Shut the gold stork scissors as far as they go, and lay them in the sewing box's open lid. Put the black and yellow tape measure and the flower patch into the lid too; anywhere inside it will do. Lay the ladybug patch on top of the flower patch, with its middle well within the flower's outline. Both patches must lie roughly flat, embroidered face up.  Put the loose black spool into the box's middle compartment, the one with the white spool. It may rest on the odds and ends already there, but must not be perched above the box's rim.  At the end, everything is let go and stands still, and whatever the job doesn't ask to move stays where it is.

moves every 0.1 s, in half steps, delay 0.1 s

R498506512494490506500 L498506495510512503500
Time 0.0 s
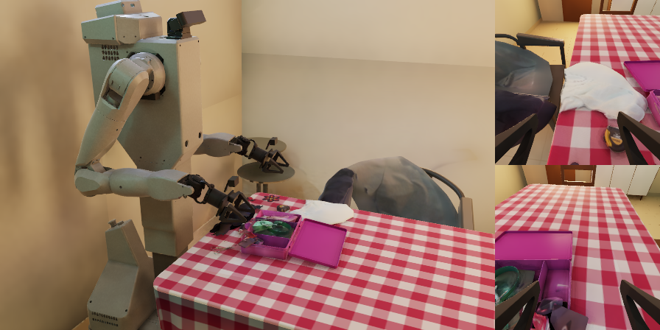C520 R503686625588536470468498405089e355675682 L543688744587538469466500406089e392674792

R495510529488482514500 L497514489518522505500
R490520544480470523491 L500516488525530504500
R492512532487480516491 L504508493521526503500
R488514534485476519495 L504512489528534504500
R488522551478466527493 L501520482535544507494
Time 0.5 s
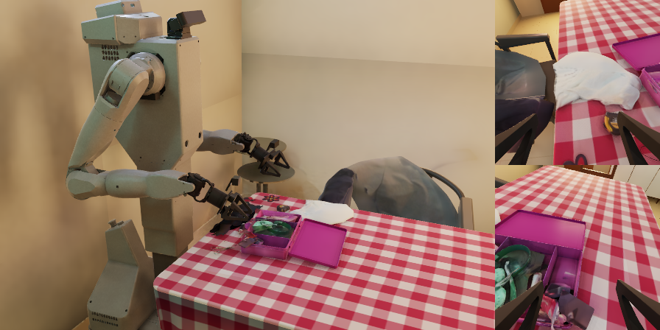C520 R503689632587544480484486402080e351673670 L541690742578548459448512415089e400673806

R487526566473456533493 L499526477543554510494e623476629
R484526559469454536489 L502528480550560509494e650464639
R486524563469452536493e513476355 L502532480554566509500e677452640
R485526565467450536489e529474350 L497536476561574513495e706436640
R485528565466448538493e546472348 L501540478568580514500e737420634
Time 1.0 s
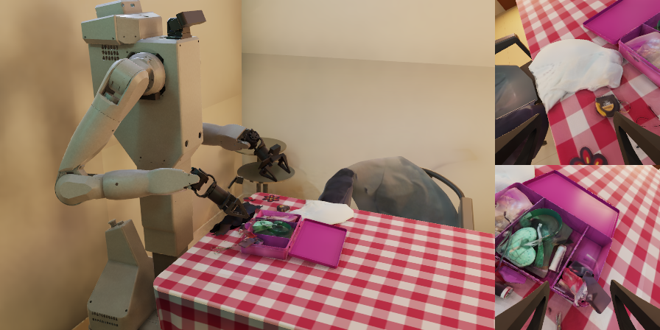C520 R500696645578563496520469407065e350670648 L539695736560562450424524440080e418669825

R485528565465446540490e569470344 L503542481572586514495e759408618
R485526565465446540493e591468345 L503544486578590515500e776398600
R488524560464446537489e589492407 L508546493583594515500e783392574
R487524557463446539493e586514463 L511548501587598516500e782390547
R489524562464448537490e596522479 L511552504594602515495e782392517
